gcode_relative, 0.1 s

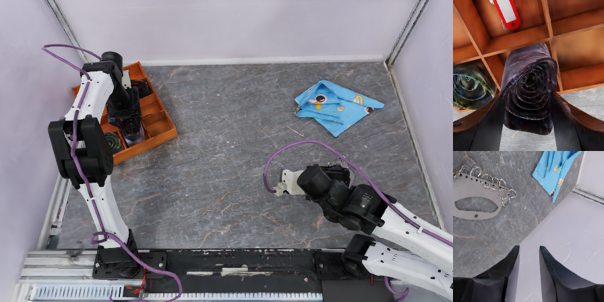R 206 -245 174, 78 -5 -62, 62 -7 78, 22. L 415 344 99, 20 5 -98, 22 -97 -1, 48. Camera -164 2 955, 49 4 -87, 1 -100 -4

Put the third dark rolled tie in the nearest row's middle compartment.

T1 G91 G1 X0.0 Y0.0 Z0.0 A0.0 B0.0 C0.0 S21.7
T2 G91 G1 X-0.3 Y-0.2 Z-3.2 A0.0 B0.0 C0.0 S41.3
